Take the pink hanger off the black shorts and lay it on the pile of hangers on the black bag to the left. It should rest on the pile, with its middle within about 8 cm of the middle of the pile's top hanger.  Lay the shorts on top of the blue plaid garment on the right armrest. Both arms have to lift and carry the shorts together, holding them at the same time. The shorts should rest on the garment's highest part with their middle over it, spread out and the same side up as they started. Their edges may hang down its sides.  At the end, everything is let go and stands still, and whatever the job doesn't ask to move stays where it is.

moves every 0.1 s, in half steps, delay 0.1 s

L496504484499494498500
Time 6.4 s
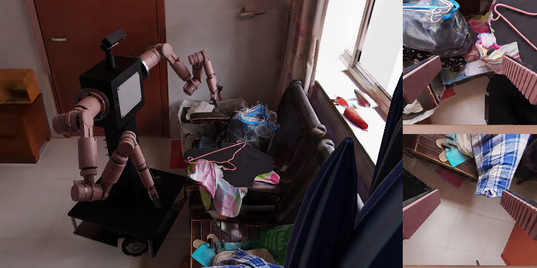C535 R453782526528595488532479408081e396752514 L532779734529595491465502406081e495754771

L492510467500490496500
L480522435500480494489
L472528408498472490489e502508437
L468534397500472489483e500506425
L469536401502470489490
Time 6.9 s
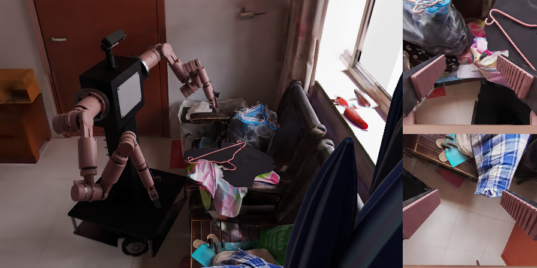C535 R453782525528595488532479408081e396752514 L527785718536593497484503401070e494757760

L470536402500468489486
L472536408500468489491
L474536414500468487486
L473538418500466487490
L474538424500466489485
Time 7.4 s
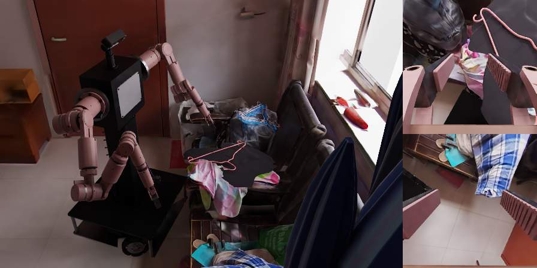C535 R453782526528595488532479408081e396752514 L521796694545588512518504402048e486759736

L477538427500468489490
L479538433499476492492
L479538438500484494500
L481540443499488496500
L482540447499490498500
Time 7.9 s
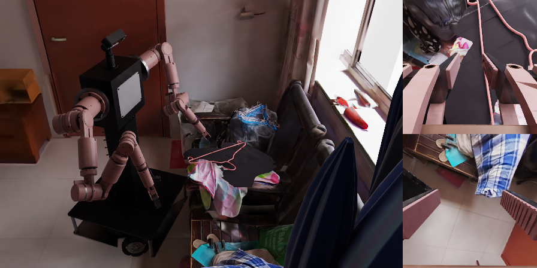C535 R453782526528595488532479408081e396752514 L515807677548584524542502409034e474756717

L485538454501492497500
L487536460499492496500
L491530471499494496495
L493522477499496498495
L494514485
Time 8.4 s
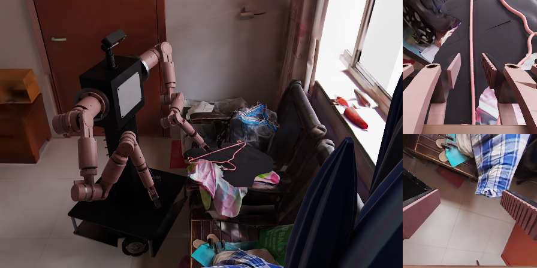C535 R453782526528595488532479408081e396752514 L512818667549583528548501412031e468751708

L496506491500498500500
L497502493
L498498494
L499498496
hold
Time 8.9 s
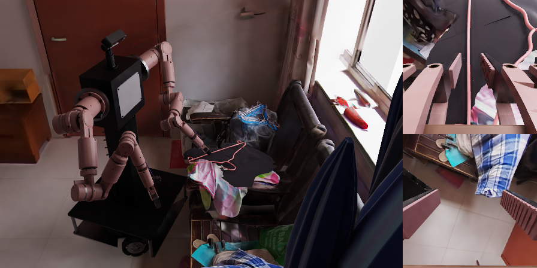C535 R453782526528595488532479408081e396752514 L512819665549583528549501413029e467749705

hold
L499500498
L499502498
L498504501
L498504501
L497506499
L497506499
L498504501
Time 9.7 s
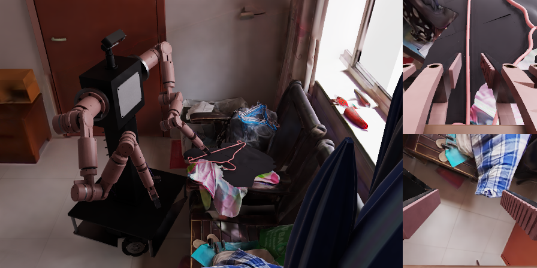C535 R453782526528595488532479408081e396752514 L512820665548583528550501413029e467749705

L500504500
L500504500
L498504501
L497506499
L500506500
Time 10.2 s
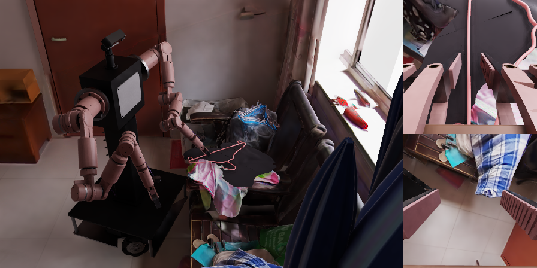C535 R453782526528595488532479408081e396752514 L511821665548583528550501413029e467750705

L500504500499498498500
L500506500
L500506500
hold
L499502498500500500495
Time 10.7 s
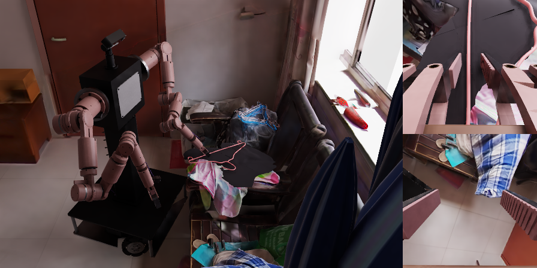C535 R453782526528595488532479408081e396752514 L511822665549583528550500414029e466750705

L499504498500500500495
L500506500
L500506500
L500506500
L500500500
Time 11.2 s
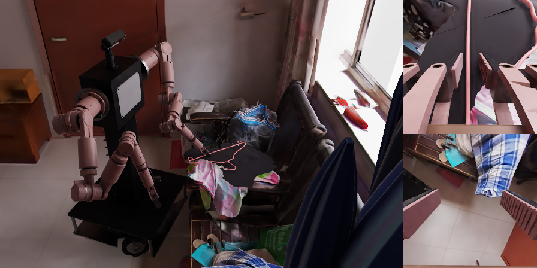C535 R453782526528595488532479408081e396752514 L511823665549582528550500414025e466749705

L500500500
hold
hold
L500500500500500500475
L500500500500500500475
L500502500500500500487
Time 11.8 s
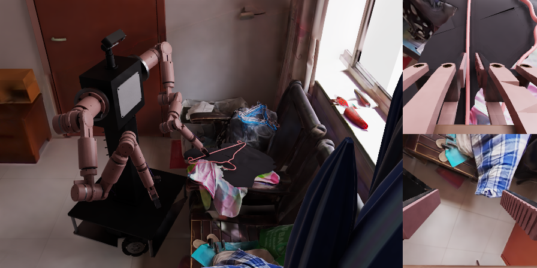C535 R453782526528595488532479408081e396752514 L511823664549582528550500414009e466749705

hold
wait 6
L500490500
L500482500
L499464503
L500446506
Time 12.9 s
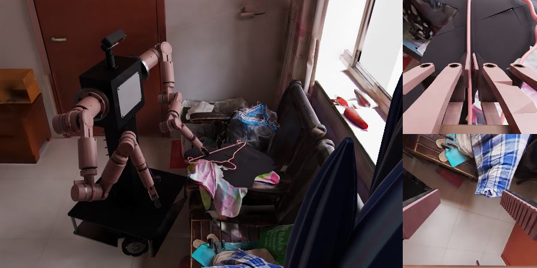C535 R453782526528595488532479408081e396752514 L511821664549583528550500413005e466750705

L502442510
L502440512499502503496
L507438523500504506496
L512436536502504510496
L520434552500504511496
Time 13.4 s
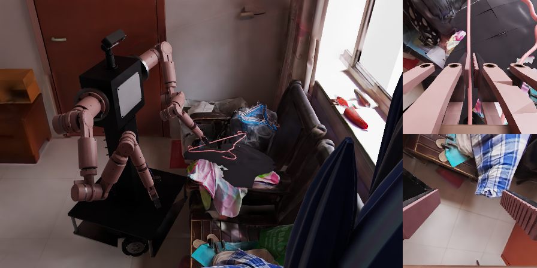C535 R453782526528595488532479408081e396752514 L512804670546584528548502412005e471750709

L527432565499506509496
L533432577499506509496e559498542
L538432584500504511496e562492545
L545436590500504511496
L544442594499504509496
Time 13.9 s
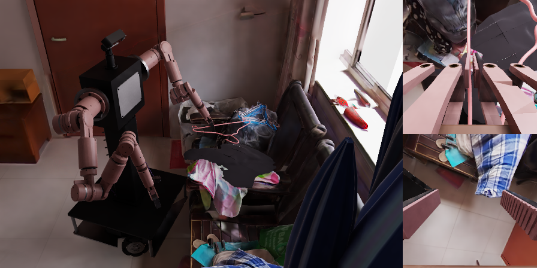C535 R453782526528595488532479408081e396752514 L519786690538589526543508410005e485749720

L546450598499504509496
L554450604503508507496
L552466598503506507496
L547478591501504508496
L548490589501502508496e541460609
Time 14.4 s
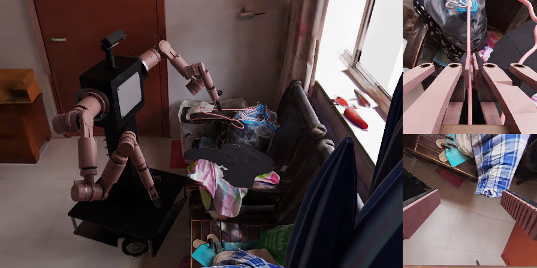C535 R453782526528595488532479408081e396752514 L531774716531592524536512408005e507738744

L550498588501502508496e537450621
L558498598502504510496
L563500598501504508496
L568502601501502508496
L570504602501502508496e497452593
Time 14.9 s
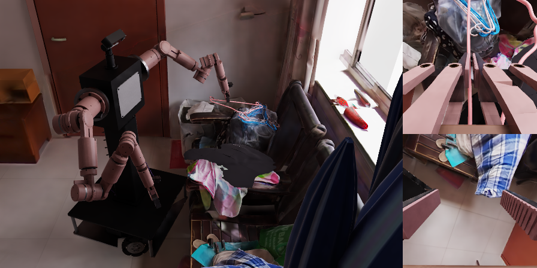C535 R453782526528595488532479408081e396752514 L547774740523594523530515406005e512728772

L570504600501502508496e494454579
L567504599504502509496
L564506591501502508496
L560506586501502508496
L551508579501502508496
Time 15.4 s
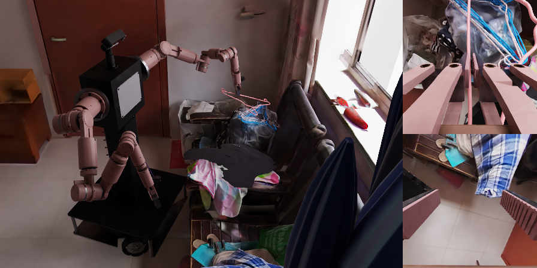C535 R453782526528595488532479408081e396752514 L565776766516596523524519405005e511718789

L544508571501502508496
L531510559501502508496
L524512547500502506496
L518526542501502504496
L515536539501502504496
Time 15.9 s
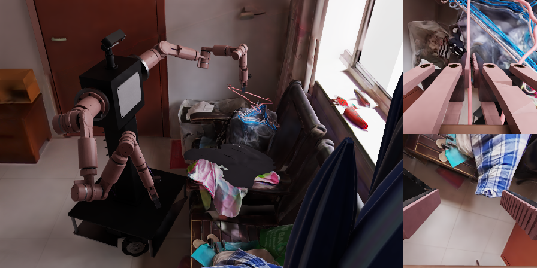C535 R453782526528595488532479408081e396752514 L575779782509597523520521404005e511713791

L509544531
L509548524
L504542518499502503496
L500534513
L501522508
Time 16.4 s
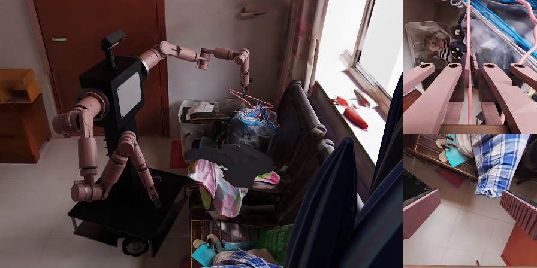C535 R453782526528595488532479408081e396752514 L577790790508597523519521404005e511716791

L500512504
L498506501
hold
hold
hold
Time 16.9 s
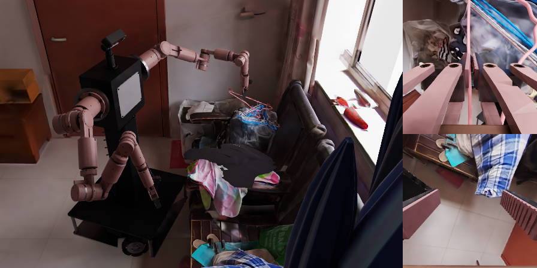C535 R453782526528595488532479408081e396752514 L577793790507597523519521404005e510717791

hold
L508506499
L515512499
L512514498
L508516499498500501496
L502514499
L499512498
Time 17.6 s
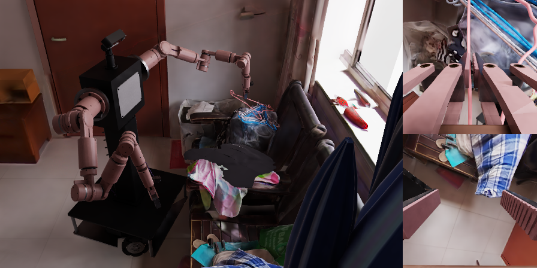C535 R453782526528595488532479408081e396752514 L580796791507597522519521404005e511717789

L502508499
L500506500
L500502500500500500514
L500500500500500500508
L500500500500500500505
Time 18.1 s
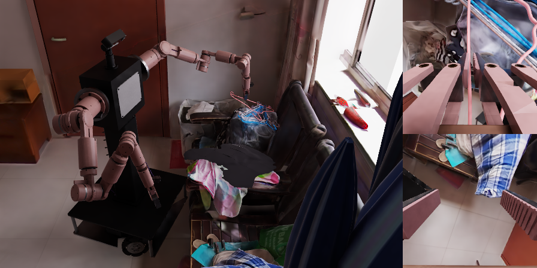C535 R453782526528595488532479408081e396752514 L580798790507597522519520404010e511718788

hold
hold
hold
L499500498500500500511
L500500500500500500511
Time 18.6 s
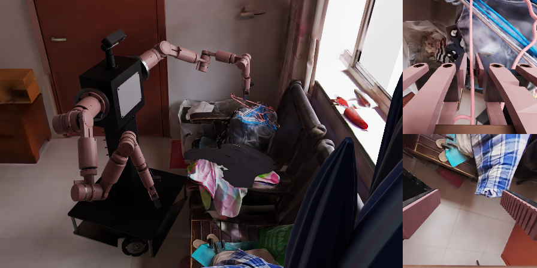C535 R453782526528595488532479408081e396752514 L580798790507597522519520404014e511718788

L500500500500500500508
hold
hold
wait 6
R501500502 L500490500
R503502503499498498500 L499480498
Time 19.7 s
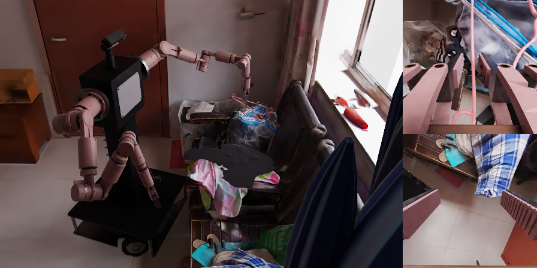C535 R453782526528595488532479408081e396752514 L580798790507597522519520404023e511717789

R509504507499494496500e487490483 L499460492
R512508515497492497500e488486481 L497444486
R519512521494488496493 L479428478507512491508
R528514528493484492493 L462418472513526482508
R533518537492482490490 L437432470516532481510
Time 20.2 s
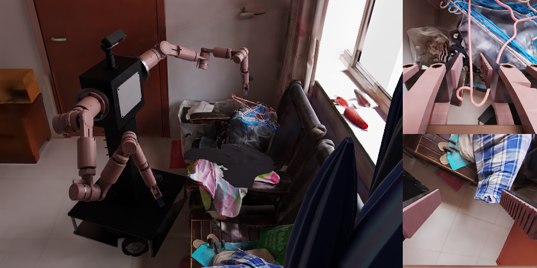C535 R456784530533594487539474411078e394751512 L577783785514596524513523403028e510715793

R538520543494480489494e495510508 L421442461518532480506
R535518547493478488493e489508506 L424474458518532480505
R534516545491476486495 L434498456518534478500
R533516547489474487494 L435506452518534480500
R532514550489474487500 L435510447516534481500e498544488
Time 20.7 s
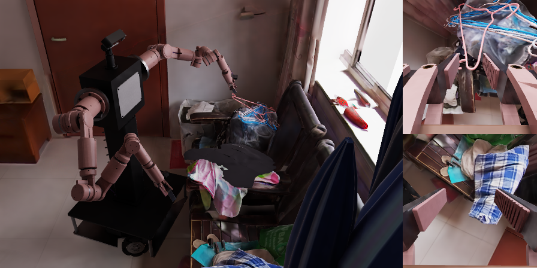C535 R467789541547587488552462424067e392755515 L558773773542585531490538408036e502720804

R532514552491474488494 L436512443516534481500e504556471
R532514552491476488495 L434514439517534483500
R533514554491476486493 L435516435517534483500
R534514556491474486495 L434518433514536482500
R533514554491474486494 L414526430512534481505e322716379
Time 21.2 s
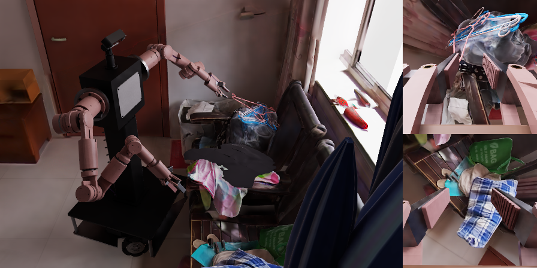C535 R477792556561579494563447443059e389759520 L545774758566570527472557423036e496744792

R532514552491476486500 L394528435519534478505e341644425
R532516552491476488494 L387526427522538474500e293624450
R532518552491474488495e493502503 L392524419522542474500e244596479
R535520549491476488495e495502504 L396526424521536477500e233554507
R537520546492480490500 L405532440520526484500e288502528
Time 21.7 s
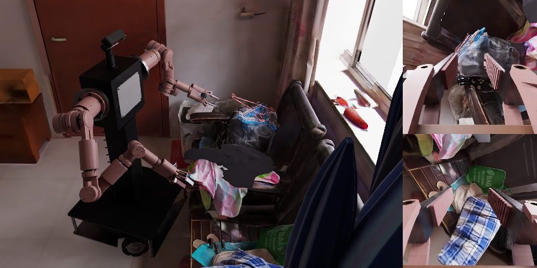C535 R487796570571571503567435464051e387762524 L526779739586550512464574443040e454775779

R537520546494480489500 L413540439515526488500
R537522548493478488500 L414542436514526486500
R537526548491480488500 L412548431518528485500e430474529
R537526546492480490500 L414550430515526484500
R537526548492478490495 L415552427515526484500
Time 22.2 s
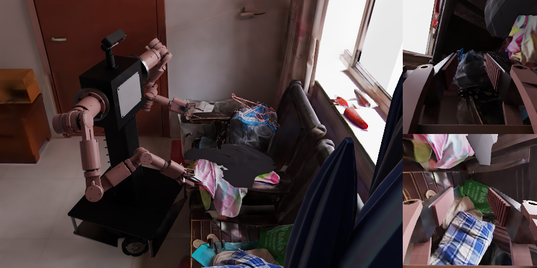C535 R497803583577563513564425483050e387764528 L502790720593535495465587464040e420772786

R540524543492480490495 L421550427515528484500e469492490
R539526541494480489500 L428552429515528484500e467494485
R539526541491480488500 L432558434515526484500
R538526537491480488500 L443554434514526482500
R537524535494480489500 L451552433515526484500e494508468
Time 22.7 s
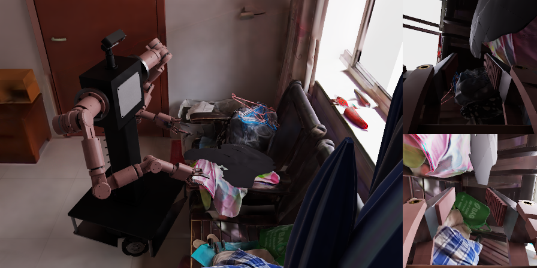C535 R508810594579556524557418502046e393763531 L481804700594522473473595485040e415771783

R538524528493482492500 L467550435513524484500e493506464
R538524528493484492500 L479550444512520487500
R539522524495488493500 L482550447509516490500
R539522524496490495500 L486548445505512492500
R536520521496492495500 L490546450505512492500e503506441
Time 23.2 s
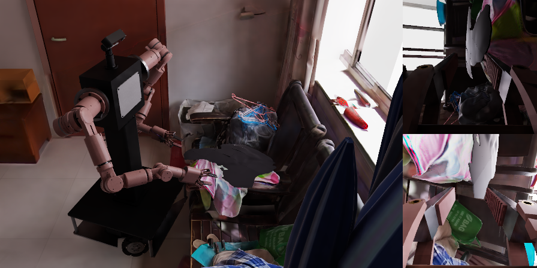C535 R519816602579551533549414515046e403758533 L473819684589515457484599500040e417774772

R532520516496492495500 L493544458505512492500e505504445
R526514512497492497500 L498536471506506493500
R521510509497494497500 L501526474505506496500
R515506507 L499518481
R508506503 L501510491501502497500
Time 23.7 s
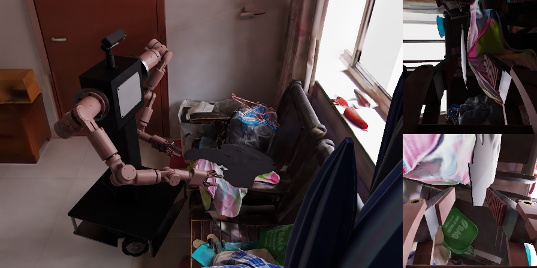C535 R526820605579549537545413520046e413752536 L471829675586512450490599506040e420776759

L500504496
hold
hold
hold
R508502510 L510496498
R516506520 L520492497
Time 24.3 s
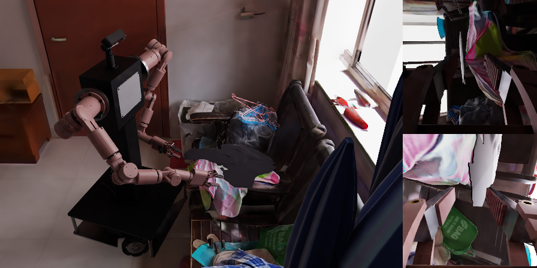C535 R527821606579549537544413521046e416751538 L472829674586511450491599506040e422776757

R525510531 L534490494
R532514535500498500500 L543490488
R534514532e563446564 L544494486
R535514525 L542500482
R529512521 L537502480500500500495
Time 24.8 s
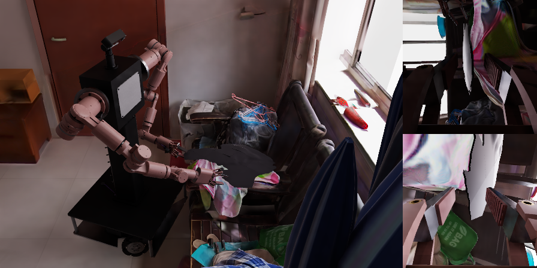C535 R534825612579549537545413520046e426744551 L481827671586511450491599506040e425777759

R524510512 L532502482500500500495
R514506510 L521502488500500500495
R510502509 L512502491
R506502504 L505500496499500498465
L502500499499500498465
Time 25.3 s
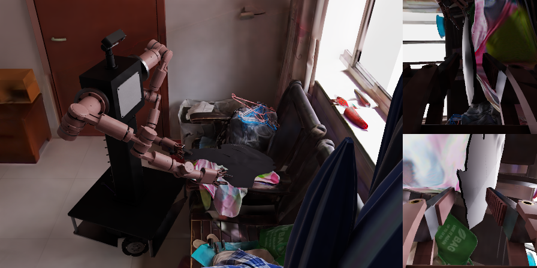C535 R539827615579549537544413520046e431738567 L487828667586511450491599506028e429778756

L500500500500500500479
L500500500500500500491
L500502500500500500492
L499500498500500500492
L494498500
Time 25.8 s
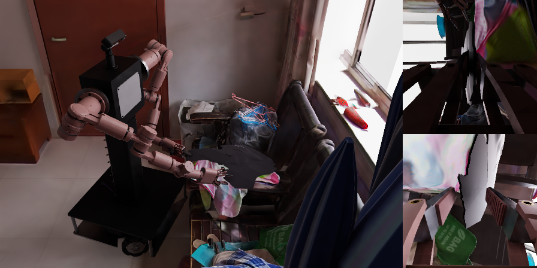C535 R539827615579549538544413521046e431738568 L488828667586510450491599505009e429778756

L490496502
L485492501
L482490503
L484494502
L490498502
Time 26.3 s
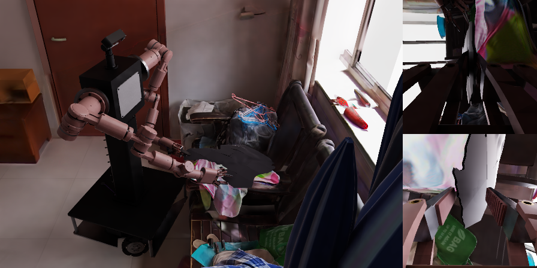C535 R539827615579549538544413521046e431738568 L484827667586511450491599506009e427777757

R498500501500500500460 L496500501
R498500501500500500460
R500500500502500499467
R501500497500500500484
R499500498500500500486
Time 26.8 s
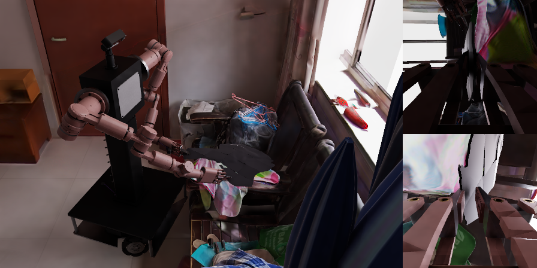C535 R539826616579548538544412520015e431738568 L484826668586510450491600505009e427777757

R500500500500500500486
R500502500500500500486
hold
hold
hold
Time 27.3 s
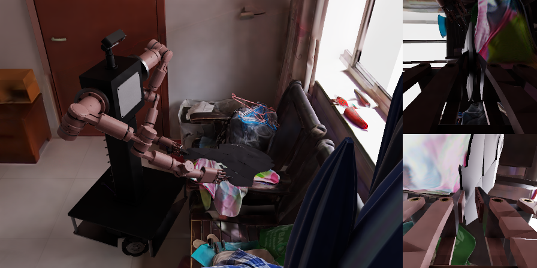C535 R539826617579548539543412520014e431738568 L484826668586510450491600505009e427777757

hold
hold
hold
hold
hold
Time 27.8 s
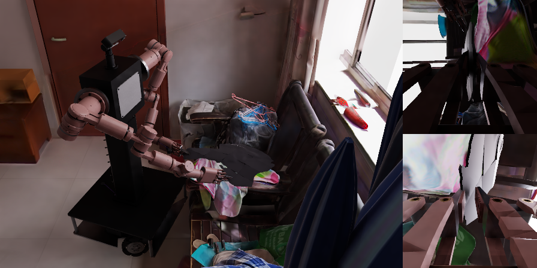C535 R539826617579548539543412520014e431738568 L484826668586510450491600505009e427777757

hold
hold
hold
hold
hold
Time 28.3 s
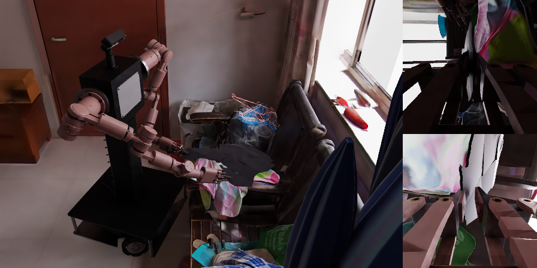C535 R539826617579548539543412520014e431738568 L484826668586510450491600505009e427777757

hold
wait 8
R500494500501500497490 L499494498
R499490498 L499490498
R499480492505500492490 L497480497
R499468492508500486490 L496470495
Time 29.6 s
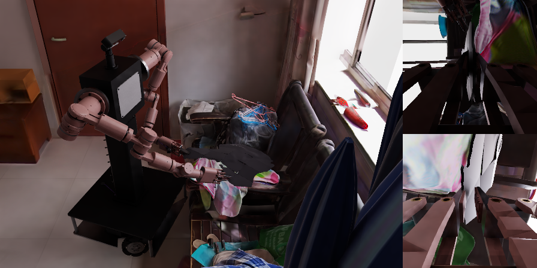C535 R539824616580546539541411520012e431739564 L484824667586510450491599505009e426777758

R498464488510502486490 L498462494
R498458488509502484490 L497458493
R496456484508502486491 L495454493
R496454484508502488491 L495452493
R496448484507500489491 L495450491e463490516
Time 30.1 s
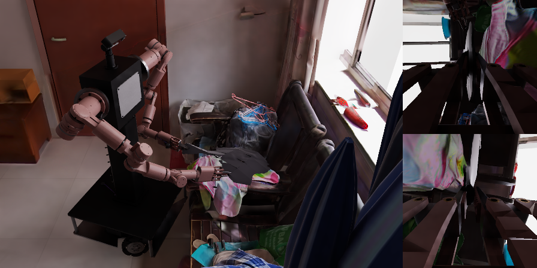C535 R538813614585531542528405514010e425745550 L483812665586510450492600506009e421776763

R497444486505500492491 L495446491e458486514
R496440484503502492491 L495440493
R494434485505500492491 L494436489
R495442481506500493491 L497444486
R498452473502502495491e470514466 L498452484499502503492
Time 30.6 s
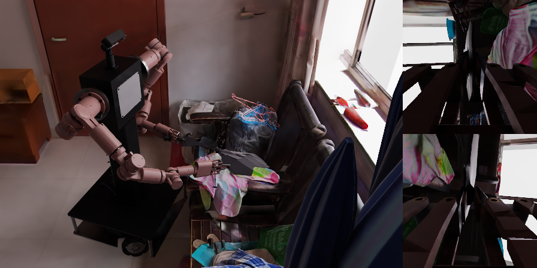C535 R537797611588522543520402510010e419747538 L481796661586510449492600506009e413774766

R495458459502508495491e453532471 L506458476499506503492
R490462444502512495491 L510462470498510501492e487494500
R485470433504516499491 L514464465497514499492e494498502
R484470423503518497491 L520468463497516499492
R482474417507522497491 L523470459499518498492
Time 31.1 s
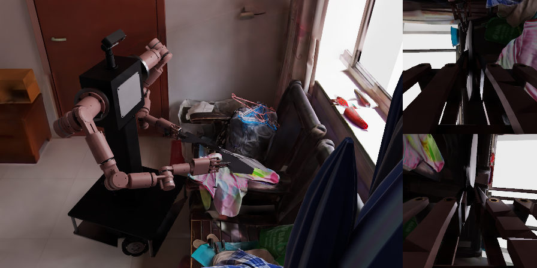C535 R534786598592517535516402508010e405757534 L484785653581510442492600506009e411773766

R480476418506522498491e408576567 L522472455500518500492
R482480417506520500491 L524474455498516501492
R486476424501518497491 L524472455498516501492
R491474426501516497491 L525472452498514501492
R492474428503514497491 L526472450498512501492
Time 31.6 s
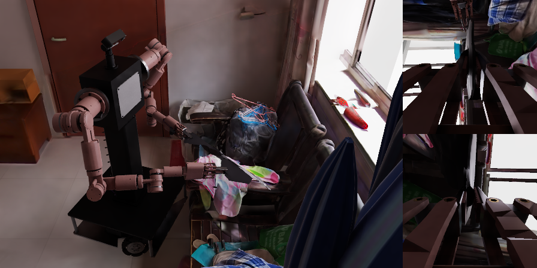C535 R530779577597515519515401503009e386772545 L490778640570509429494600507009e416775762

R494474427503514497491 L527470447501512502492
R497474424501514497491 L529472446501512504492
R499474423501514497491 L530472444502510506492
R500476425501512497491 L531474441502510506492e580516457
R503480424502512499491 L532474437500512504492e618520466
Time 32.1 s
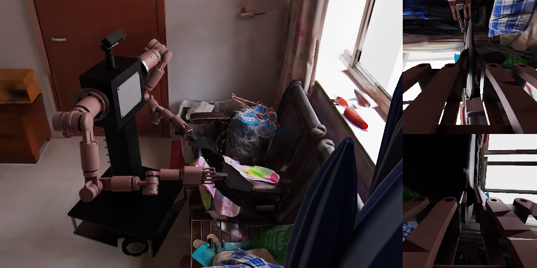C535 R529772557599512507512401501009e382774546 L496771625560513421492599511009e419774748

R506482425502512499491 L530474433503512501492
R509486428501510497491 L534482438503510503492
R514492429501510497491 L534484438503510503492e595490458
R517498432500508500491 L539490438503508503492e595482458
R520498435500506500491 L541492438503506501492
